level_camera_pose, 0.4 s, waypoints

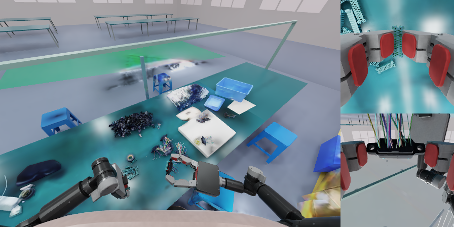R 9 657 246, -97 -4 24, -24 -4 -97, 86. L -267 890 186, 0 100 0, 43 0 -90, 14. Base. Camera 953, 2 70 71, 100 -2 0
R502664312403496524476496403086 L433723297500600500543500410014 B500500500

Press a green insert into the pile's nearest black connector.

R502664312403497524476496403081 L433723296501600500543500410014 B498509522
